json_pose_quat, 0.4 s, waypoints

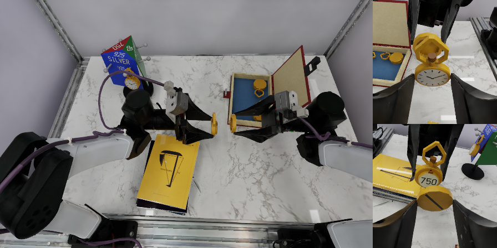R 281 -80 200, 1 100 2, 98 -1 22, 51. L 274 -3 193, 1 -100 0, -100 -1 1, 52. Camera -3 24 704, 48 7 -87, 5 -100 -5
{"right": {"position": [0.281, -0.080, 0.200], "rotation": [0.444, -0.438, -0.545, -0.560], "gripper": 0.051}, "left": {"position": [0.274, -0.003, 0.193], "rotation": [0.501, 0.505, -0.495, 0.499], "gripper": 0.052}}

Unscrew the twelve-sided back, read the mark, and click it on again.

{"right": {"position": [0.274, -0.089, 0.195], "rotation": [0.455, -0.445, -0.543, -0.548], "gripper": 0.038}, "left": {"rotation": [0.498, 0.504, -0.496, 0.502], "gripper": 0.038}}
